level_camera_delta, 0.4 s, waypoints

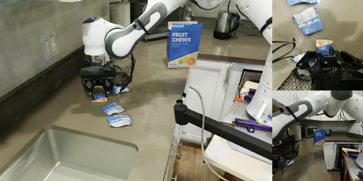R -166 531 828, -1 100 0, -99 -1 -15, 56. Camera 540, 0 52 86, 100 0 0

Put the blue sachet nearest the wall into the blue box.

R516471500507501501460
